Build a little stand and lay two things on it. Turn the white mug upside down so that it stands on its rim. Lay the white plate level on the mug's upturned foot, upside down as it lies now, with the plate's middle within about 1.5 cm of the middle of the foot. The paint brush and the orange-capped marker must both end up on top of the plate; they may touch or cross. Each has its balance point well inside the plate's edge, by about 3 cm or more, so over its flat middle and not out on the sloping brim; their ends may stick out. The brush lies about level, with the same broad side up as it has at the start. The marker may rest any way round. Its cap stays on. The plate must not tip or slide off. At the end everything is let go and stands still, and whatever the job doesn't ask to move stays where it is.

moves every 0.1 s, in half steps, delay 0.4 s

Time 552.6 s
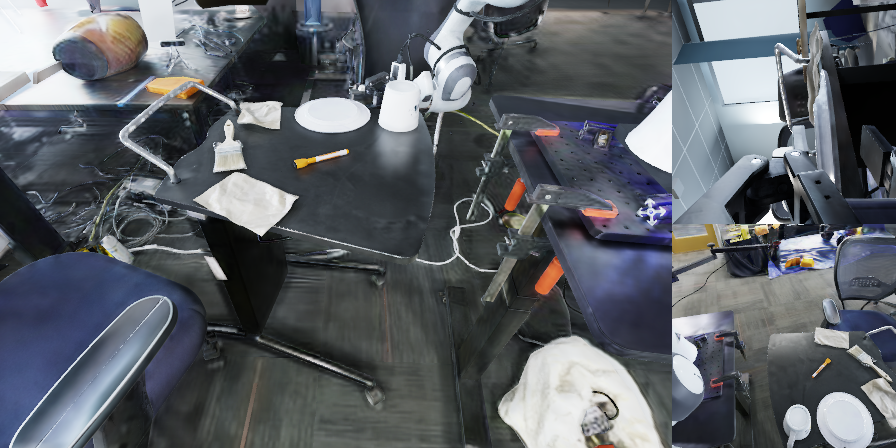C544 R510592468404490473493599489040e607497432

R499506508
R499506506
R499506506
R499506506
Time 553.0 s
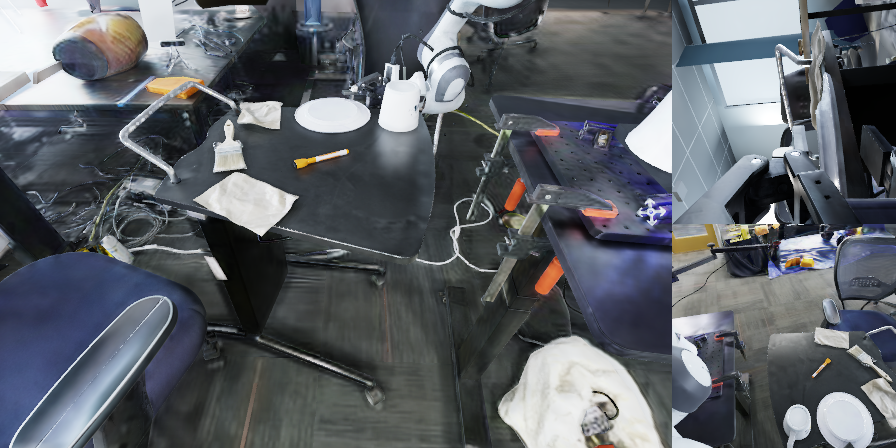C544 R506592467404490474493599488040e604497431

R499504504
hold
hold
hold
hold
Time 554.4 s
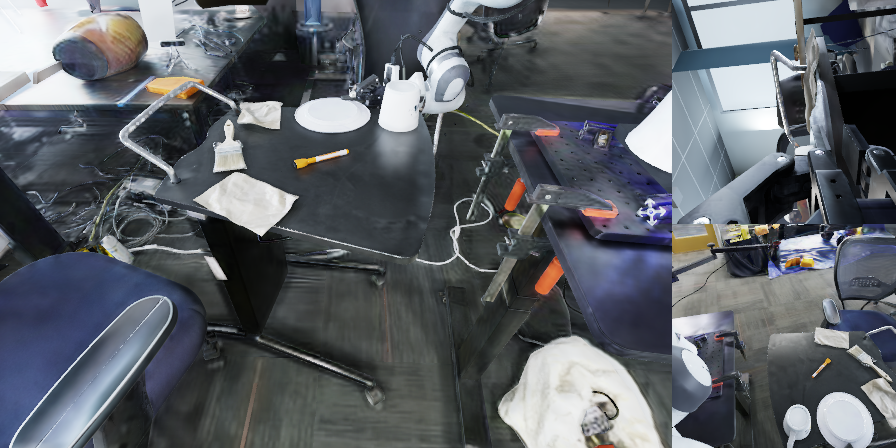C544 R505593468404492475494599488012e604497431

R504504497500500498495
R504504499
R504504499
R504504499
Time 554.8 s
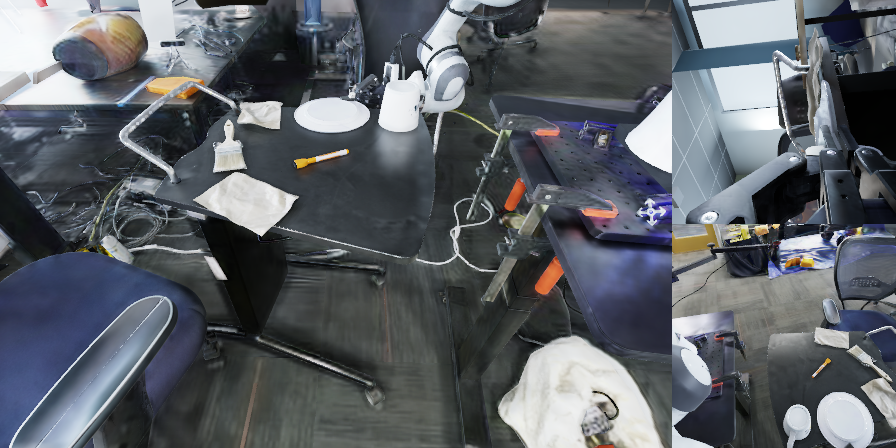C544 R505593468404491475494599488005e604497431

R504504499
R504498501
R504492501
R504468501
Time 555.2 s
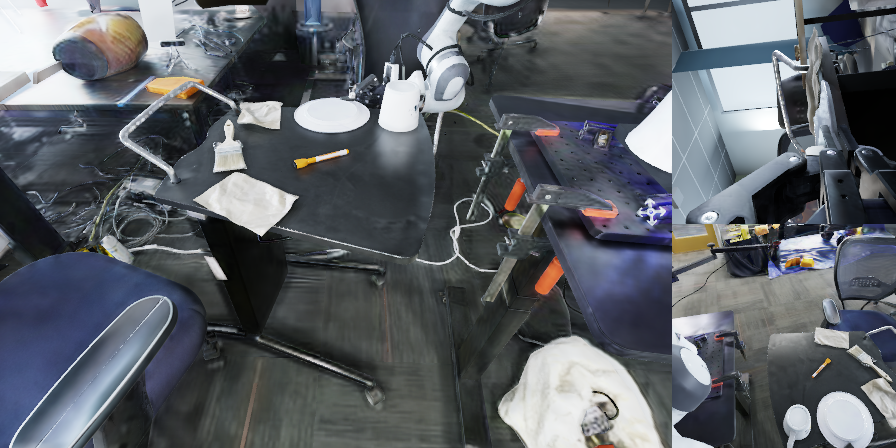C544 R505593468403492475495599488005e604496431

R502446502
R502406502
R500372502
R514356498503496504495
R525350491503494504495
R557372480501488504495
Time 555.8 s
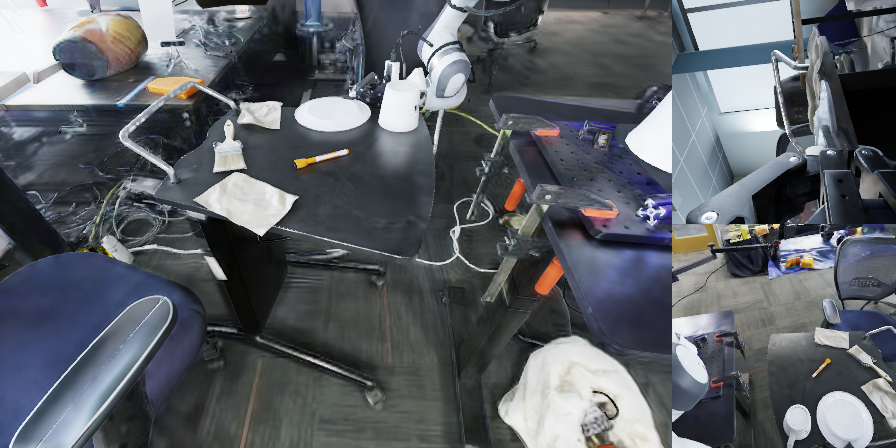C544 R505590468403493475496599487005e604492432

R587396466499480504495
R626428455497472505495
R650454451497466505495
R644478456495466507495
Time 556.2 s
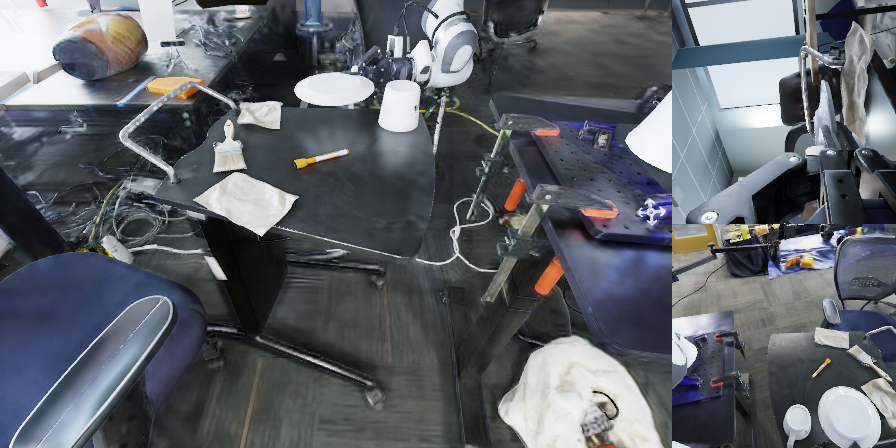C544 R507574469404494473497599489005e606477433

R629492461495468507495
R588506468495474507495
R557518476495478507495
R523526484497482509495
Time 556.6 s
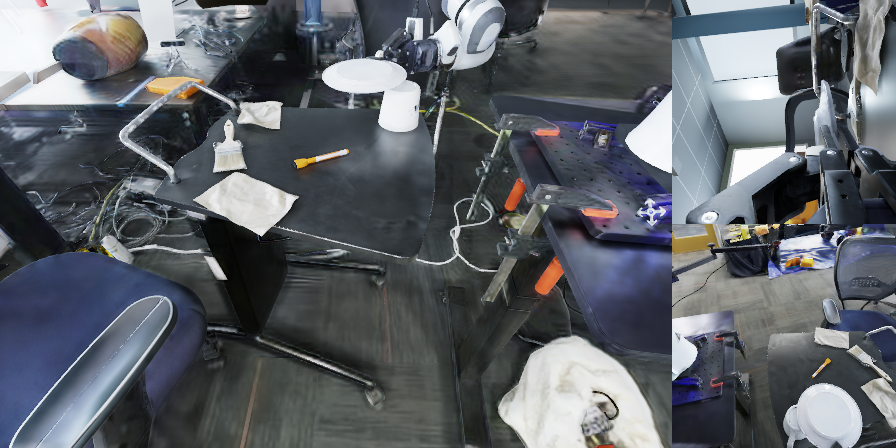C544 R524566464408496462499599490005e612467434

R506530491498486511495
R500524498498488511495
R498518500500490510495
R498508502500490510495
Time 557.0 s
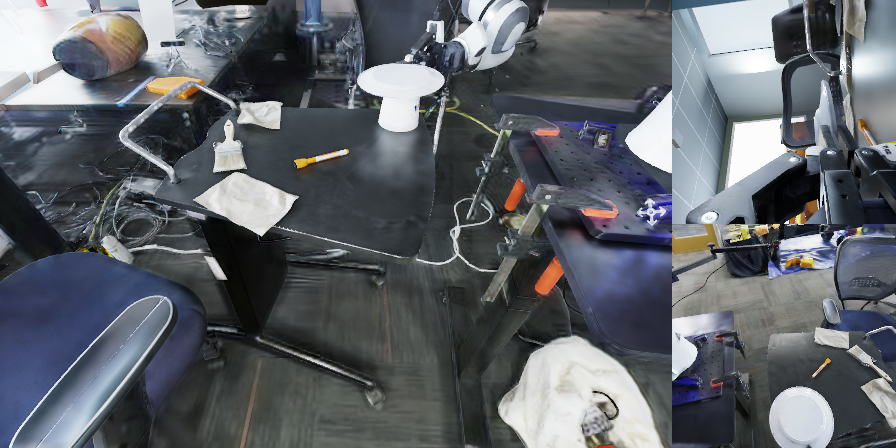C544 R540568459411496454502599488005e617467434

R498502502500490510495
R498500502501490508495
R498500502501492508495
R498500500501492508495
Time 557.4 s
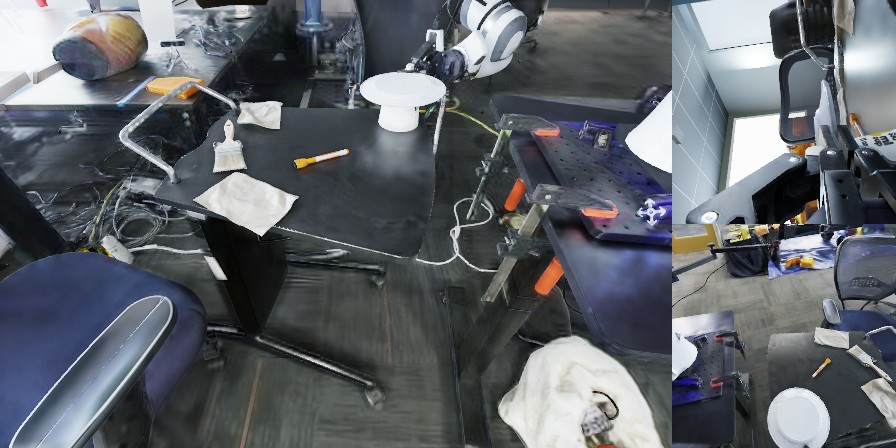C544 R540572458412495453502599487005e617471435

R498500500499492508495
R496500503501492508495
R497500507501494506495
R496498511
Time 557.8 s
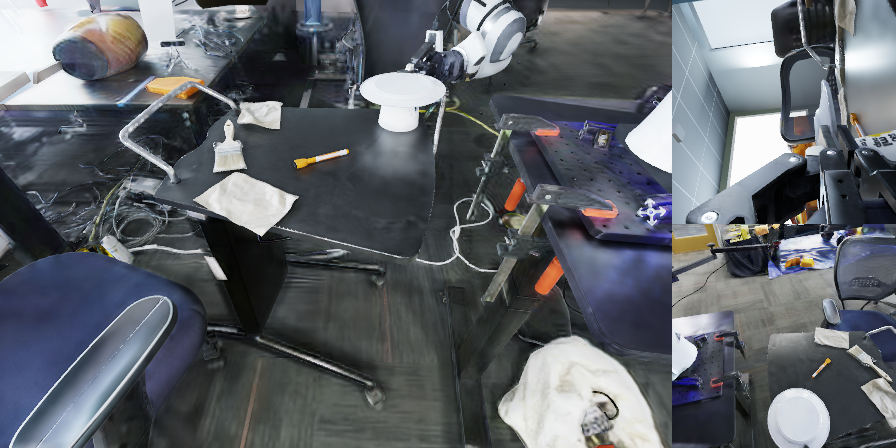C544 R540573458412495452501599487005e617472435

R498498511
R497498509
R499498504
hold
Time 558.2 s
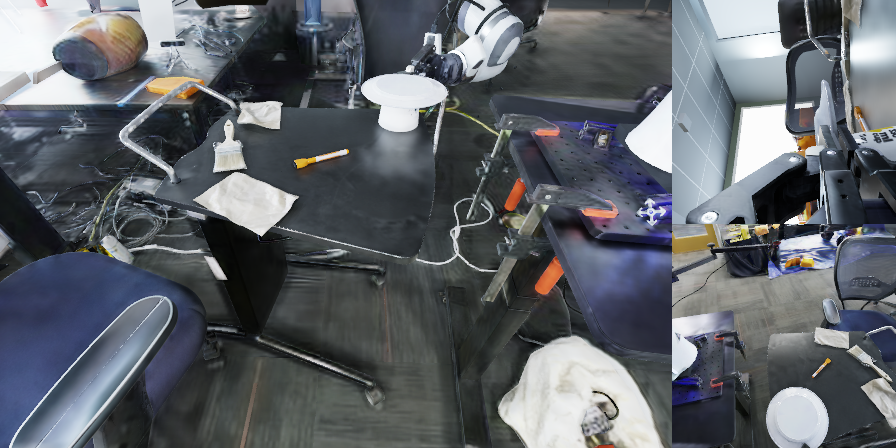C544 R540573457414491450498599486005e617475435

hold
hold
R500500500500502498535
R500500500500502498535
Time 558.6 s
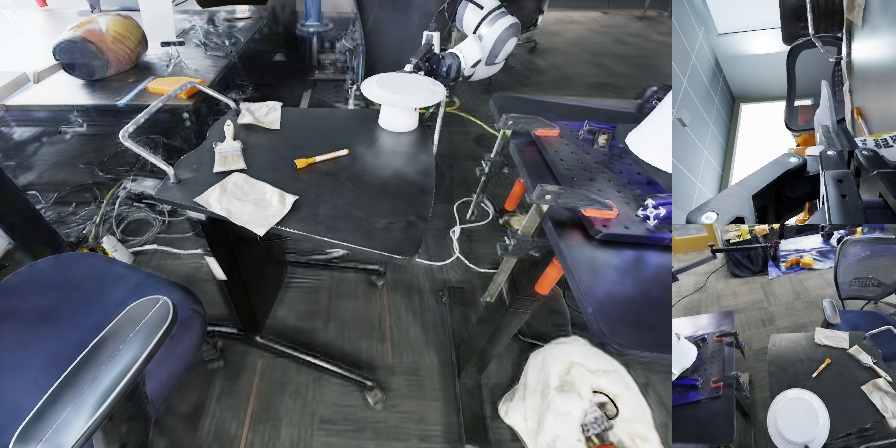C544 R540573459415491449497599488005e616476435

R500500500500502498533
R500500500500502498523
R505500503500502498513
R508500509
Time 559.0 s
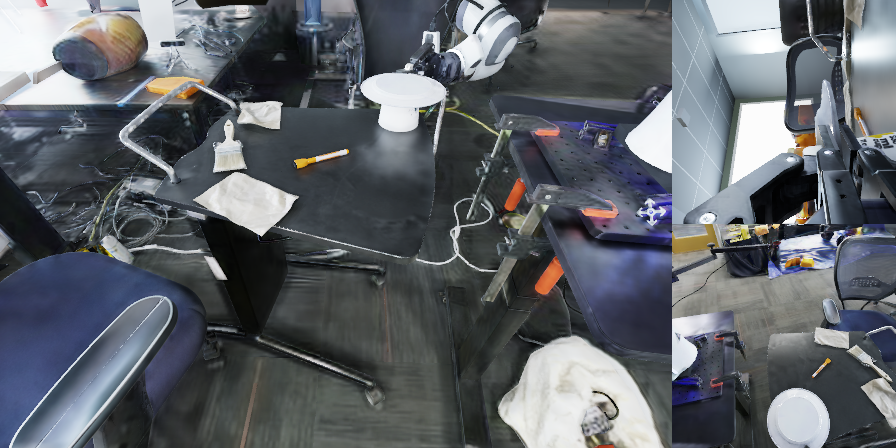C544 R540573459415491449497599488013e616476435

R516500523
R525498536
R529490558
R529484572502500502500
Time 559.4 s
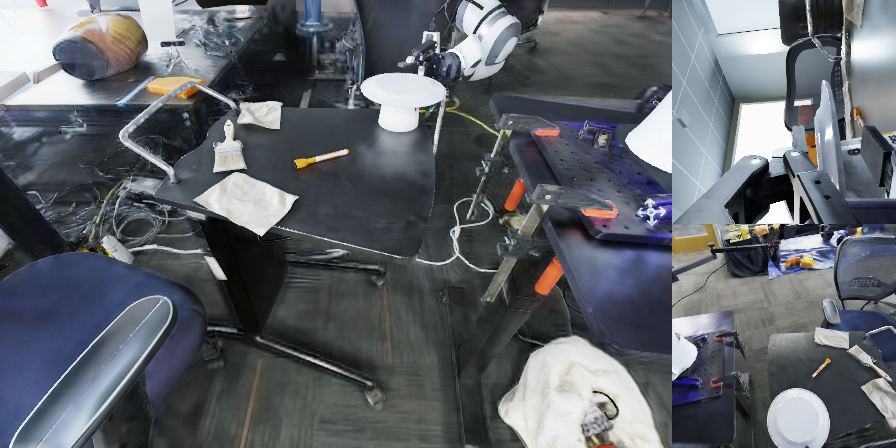C544 R540573459414492449498599487041e616476435

R506472570514498499500
R481464562526496499500
R436452540546492494500
R398444522561488489500
